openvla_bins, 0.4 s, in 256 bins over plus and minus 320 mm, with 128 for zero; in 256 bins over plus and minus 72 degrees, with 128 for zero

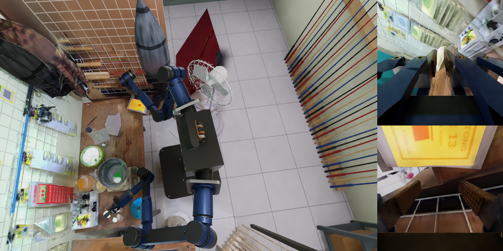R -419 -251 1658, 9 15 99, -97 -20 12, 67. L -490 532 1188, -76 64 -9, -23 -14 96, 13. Camera 1516, 0 -34 -94

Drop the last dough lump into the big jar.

128 128 128 128 128 128 230 126 133 133 162 100 131 39
